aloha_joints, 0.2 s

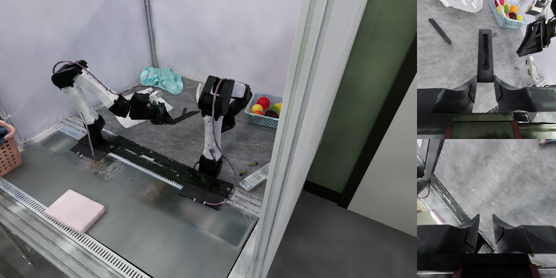R joints -1 93 64 -60 -38 -32, 257 -226 96, 4 61 -79, 52 -69 -50, 31. L joints -69 76 27 24 -33 -43, 198 0 110, 79 -51 -35, -34 -83 45, 44. Camera -712 -644 902, 70 33 -64, 43 -90 0
[-1.206, 1.321, 0.468, 0.412, -0.580, -0.745, 0.49, -0.022, 1.630, 1.125, -1.045, -0.661, -0.562, 0.35]

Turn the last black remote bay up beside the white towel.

[-1.290, 1.387, 0.456, 0.356, -0.746, -0.651, 0.00, 0.051, 1.638, 1.111, -1.120, -0.482, -0.666, 0.35]
